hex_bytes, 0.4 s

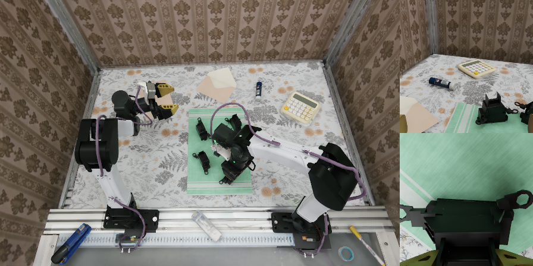R 81 871 310, -8 100 -5, 69 9 72, 31. L -138 738 551, 97 -5 23, 22 -3 -97, 77. Camera 943, -5 88 48, 100 5 0

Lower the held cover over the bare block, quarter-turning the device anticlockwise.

7FA8017FF8137F96F9FFF8008008008008008002E6
